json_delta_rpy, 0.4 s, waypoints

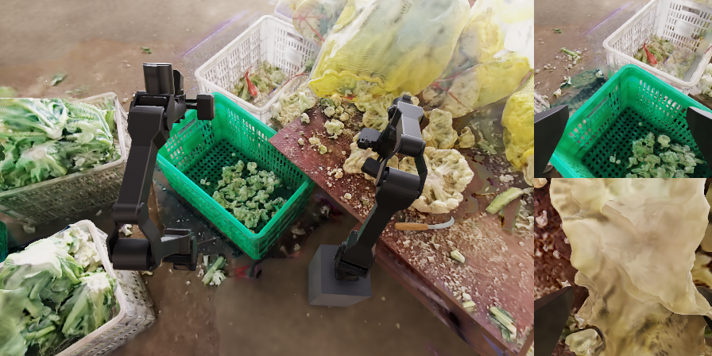R 329 -336 55, 1 -1 -100, 86 -51 1, 86. L 353 240 281, 77 3 -64, 2 -100 -3, 86. Camera -196 -13 931, 46 3 -89, 6 -100 0

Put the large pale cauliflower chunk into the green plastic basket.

{"right": {"position": {"x": -1.1, "y": 0.3, "z": -4.9}, "rotation": {"roll": 0.2, "pitch": 0.4, "yaw": 0.3}, "grip": 0.97}, "left": {"rotation": {"roll": 0.0, "pitch": -0.1, "yaw": 0.0}}}
